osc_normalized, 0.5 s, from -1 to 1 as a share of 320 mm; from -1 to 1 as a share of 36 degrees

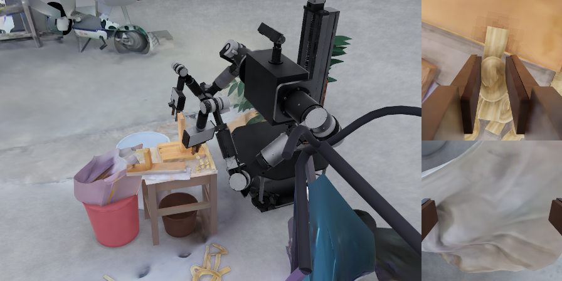R 403 -464 355, 23 2 -97, 0 -100 -3, 74. L 459 130 506, 7 -30 -95, -97 -25 0, 15. Camera 868 1477 1529, -28 -78 -56, -94 34 0

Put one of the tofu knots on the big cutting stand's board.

[0.000, 0.000, 0.000, 0.000, 0.000, 0.000, -1.00, -0.055, -0.065, 0.016, 0.002, 0.004, 0.374, 0.59]
